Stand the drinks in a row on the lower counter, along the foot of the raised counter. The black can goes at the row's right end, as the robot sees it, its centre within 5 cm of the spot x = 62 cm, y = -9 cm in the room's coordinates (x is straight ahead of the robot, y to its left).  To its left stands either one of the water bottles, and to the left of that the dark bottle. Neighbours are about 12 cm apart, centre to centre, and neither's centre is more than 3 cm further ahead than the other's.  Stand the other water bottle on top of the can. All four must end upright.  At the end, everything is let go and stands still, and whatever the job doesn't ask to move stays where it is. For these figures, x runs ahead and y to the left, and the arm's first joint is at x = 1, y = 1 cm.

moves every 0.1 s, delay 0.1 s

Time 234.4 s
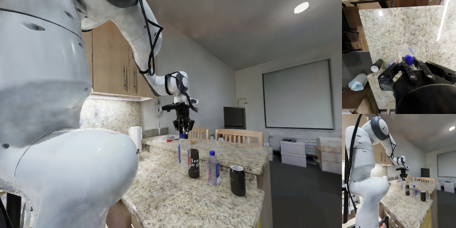C499 R517525406501600498430502571031e460431305

R540477430502497501490
R549477441501497501490
R560479463501497501490
R568480481500497501490
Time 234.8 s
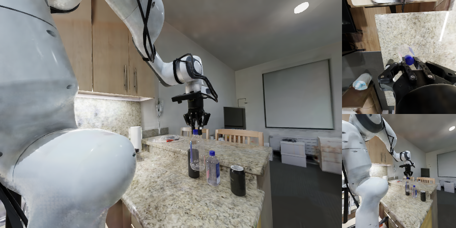C499 R531517386501600500430500571031e458432293

R575482503499497501490
R579485518498497501490
R579490530498497502490
R578493535498497503490
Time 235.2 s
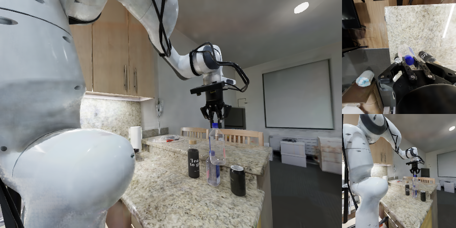C499 R553510383502600501430501571031e463432300

R570501533499498503490
R563507530499498503490
R545517522500498503490
R530523516500497503490
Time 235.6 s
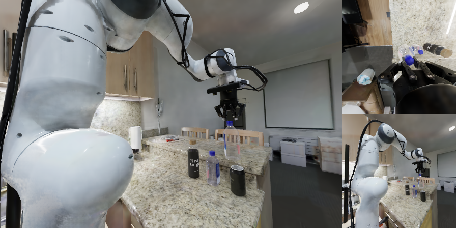C499 R572510391502600499430502571031e473435319

R515523510501497503490
R507520506502498502490
R504514505503498502490
R503511504504498501490
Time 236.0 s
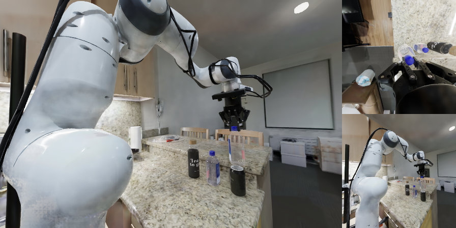C499 R577517393501600496429504570031e478439327

R502507503505498501490
R502505503505499501490
R501505502505499501490
R500505502505499502490
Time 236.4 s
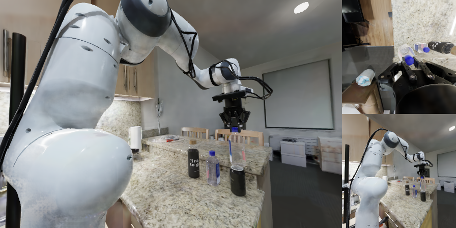C499 R578518393501600496429504570031e478439327

R500505503504499502490
R499505503504498502490
R500504502503499501490
R500503501
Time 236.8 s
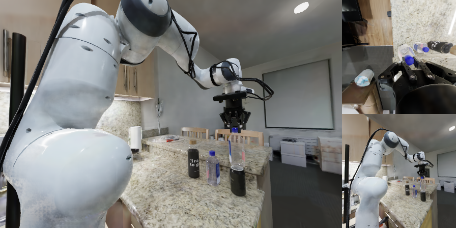C499 R578518394500600498429502570031e479439327

R499501501
R498500501
R498499501
R498499501
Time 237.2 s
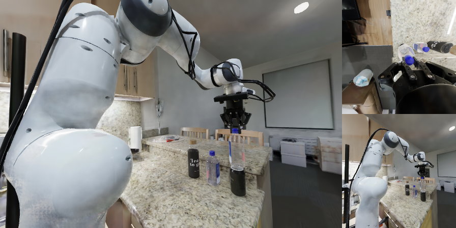C499 R578519394500600499428500570031e479439327

R499498500
R499498499
R499498499
R499498499
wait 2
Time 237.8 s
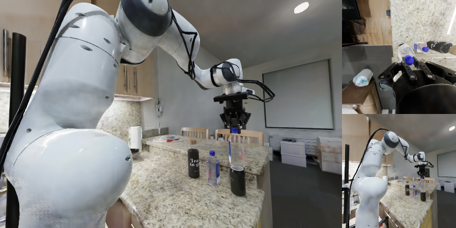C499 R578519394500600500428500570031e479439327

hold
hold
R499504499
R499507499
R500509499
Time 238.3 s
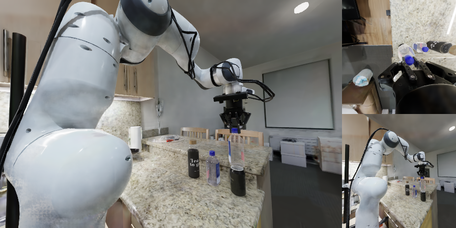C499 R578519394500600500428500570031e479439327

R500509499
R501507500
R501504500
R502502500500500499540
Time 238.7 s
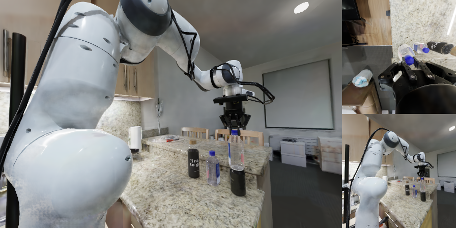C499 R577521394499600499428500570031e479439327

R502501500501500499540
R502501500500500499540
R501501500500500500540
R501501500500500500540
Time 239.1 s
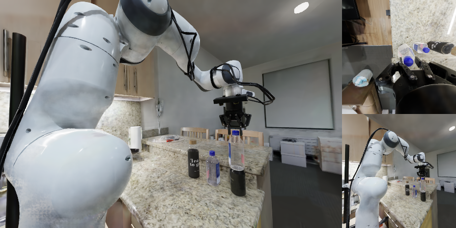C499 R577522394500600500428500570052e479439327

R501501500500500500531
R501501500500500500522
R501501500500500500514
R501501500500500500505
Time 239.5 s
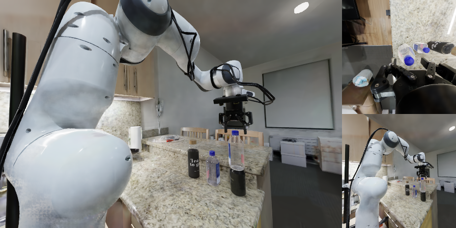C499 R577522394500600500428500570085e479439327

R500501501
R500500501
R500491501
R500481501
R495463498
R489448496
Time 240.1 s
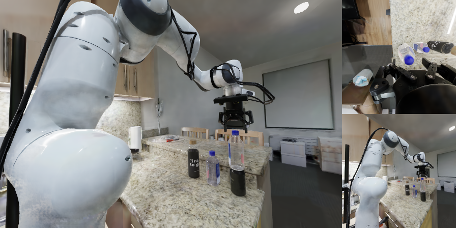C499 R578520394501600500428500570087e478438326

R473446488
R459449481
R456464478
R456478479
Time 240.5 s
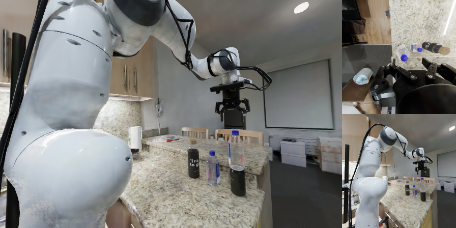C499 R572506392500600502428499569087e475436320

R468491483
R480499487
R489503491497501500500
R494503493497501500500
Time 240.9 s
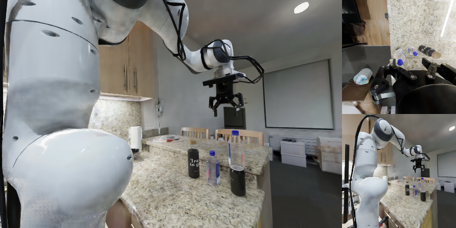C499 R564501389500600503428498569087e469433312

R497502495497501500500
R498501496497501499500
R498500497
R498499497
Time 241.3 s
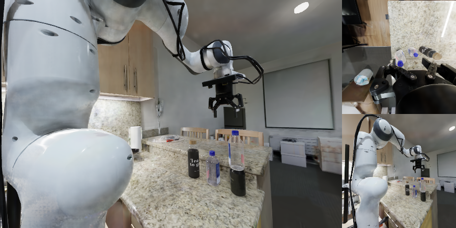C499 R563502388500600501428500569087e469433312

R498499498
R499499497
R500499498
hold
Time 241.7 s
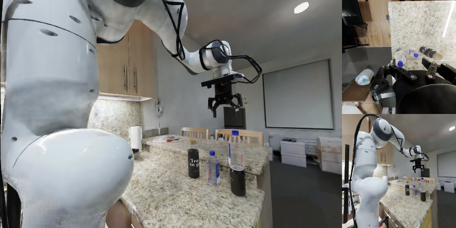C499 R563502388501600500428501570087e469433312

hold
hold
hold
hold
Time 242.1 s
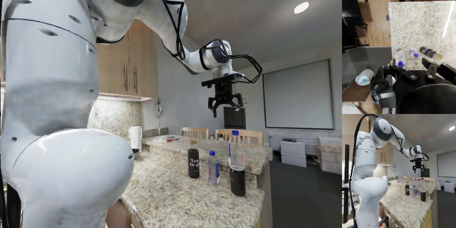C499 R563502387500600500428500570087e469433311

hold
hold
hold
hold
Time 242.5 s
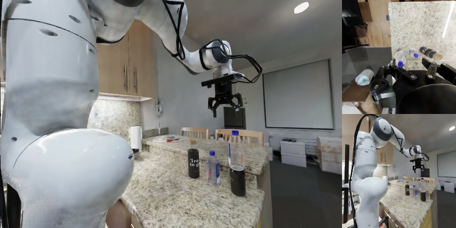C499 R562502387500600500428500570087e469433311

hold
hold
hold
hold
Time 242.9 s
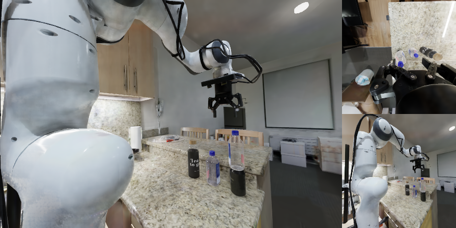C499 R562502387500600500428500570087e469433311

hold
hold
hold
hold
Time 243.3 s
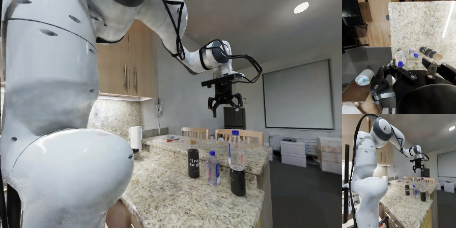C499 R562502387500600500428500570087e469433311

done
